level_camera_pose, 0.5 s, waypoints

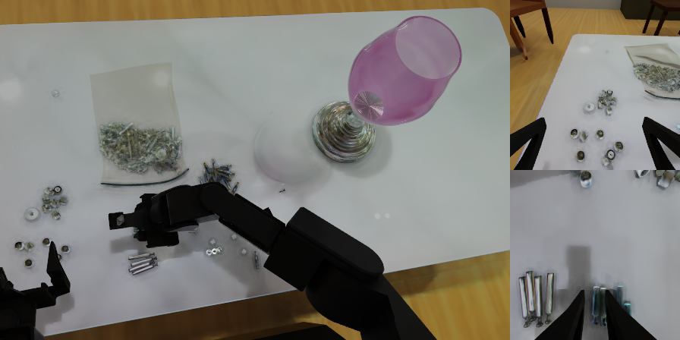R -82 895 148, -53 84 -11, -20 1 98, 21. L -264 795 85, -19 36 91, 98 -2 21, 99. Camera 920, 17 94 31, 98 -18 0
R480724287447584489480501598021 L434699271481536591598498521099

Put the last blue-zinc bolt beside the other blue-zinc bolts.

R506718286463587466432500573020 L434699271482536591598498521099
